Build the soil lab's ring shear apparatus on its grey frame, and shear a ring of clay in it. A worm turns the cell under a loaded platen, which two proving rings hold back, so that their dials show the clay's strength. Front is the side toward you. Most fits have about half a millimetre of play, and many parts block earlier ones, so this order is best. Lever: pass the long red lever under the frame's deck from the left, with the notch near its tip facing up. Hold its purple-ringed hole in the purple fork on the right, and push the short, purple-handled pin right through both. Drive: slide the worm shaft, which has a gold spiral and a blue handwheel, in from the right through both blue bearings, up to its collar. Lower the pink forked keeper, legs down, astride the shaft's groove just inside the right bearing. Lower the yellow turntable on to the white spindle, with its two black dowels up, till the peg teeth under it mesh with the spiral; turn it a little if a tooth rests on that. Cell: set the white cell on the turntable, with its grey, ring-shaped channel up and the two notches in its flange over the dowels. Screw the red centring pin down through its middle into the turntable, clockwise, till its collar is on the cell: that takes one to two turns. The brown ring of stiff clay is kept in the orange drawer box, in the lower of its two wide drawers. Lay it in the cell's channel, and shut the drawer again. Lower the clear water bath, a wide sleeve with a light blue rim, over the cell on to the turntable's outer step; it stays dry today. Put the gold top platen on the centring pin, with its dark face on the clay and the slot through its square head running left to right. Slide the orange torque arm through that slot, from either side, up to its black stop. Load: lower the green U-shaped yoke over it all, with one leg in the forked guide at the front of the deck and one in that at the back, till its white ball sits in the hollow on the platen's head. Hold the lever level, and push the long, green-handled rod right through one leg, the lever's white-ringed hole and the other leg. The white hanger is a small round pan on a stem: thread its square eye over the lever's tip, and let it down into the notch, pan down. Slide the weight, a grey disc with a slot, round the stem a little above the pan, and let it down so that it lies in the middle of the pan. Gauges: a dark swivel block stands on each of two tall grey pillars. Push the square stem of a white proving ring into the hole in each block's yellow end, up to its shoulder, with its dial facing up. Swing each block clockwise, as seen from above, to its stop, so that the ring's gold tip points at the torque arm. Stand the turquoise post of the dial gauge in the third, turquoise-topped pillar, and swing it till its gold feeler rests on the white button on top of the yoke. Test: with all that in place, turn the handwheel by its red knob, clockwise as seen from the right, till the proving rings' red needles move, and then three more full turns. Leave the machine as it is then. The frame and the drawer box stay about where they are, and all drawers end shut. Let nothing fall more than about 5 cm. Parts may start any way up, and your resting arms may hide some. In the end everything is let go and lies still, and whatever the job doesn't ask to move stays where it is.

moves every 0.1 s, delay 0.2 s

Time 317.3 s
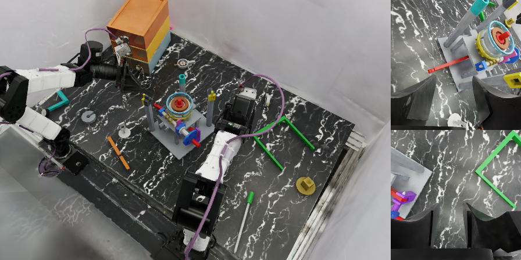C558 R539739402517570569596503473042 L454740446593533513529451418061

R535517480502513499506
R534518480503513499506
R539520476503515499505
R534519478502513500500
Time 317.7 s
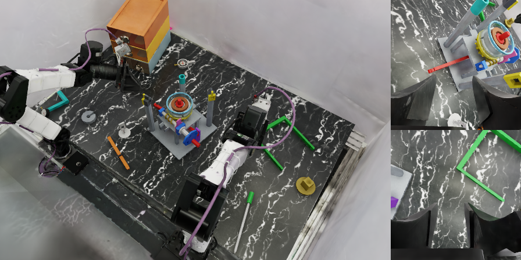C558 R550743397527567569592502462047 L454740446593533513529451418061

R534517477502513499500
R534517477503513499500
R537520473503515499500
R532520475502513500500
